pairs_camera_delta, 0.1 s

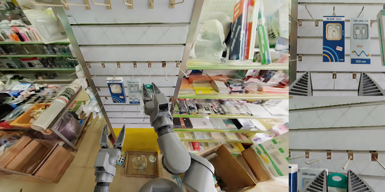R 21 -52 524, -21 -71 67, 98 -15 14, 38. L -165 174 571, 1 -75 66, 100 0 -1, 94. Camera 1901, -1 -75 -66

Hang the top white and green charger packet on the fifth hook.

R: position x=+3 y=-7 z=-1 rotation rx=+0.1 ry=-0.2 rz=+0.3 grip=-5 | L: position x=+0 y=+0 z=+0 grip=+2
